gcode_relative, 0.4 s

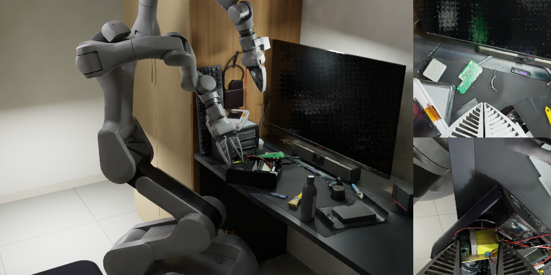R 464 93 75, 49 -24 -84, 64 75 16, 47. L 522 280 338, 26 15 -95, 85 -51 16, 0. Camera 964 -1600 818, -32 88 -34, 94 35 0

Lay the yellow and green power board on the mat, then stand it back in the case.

T1 G91 G1 X3.8 Y2.1 Z6.1 A0.2 B-0.8 C0.0 S5.7
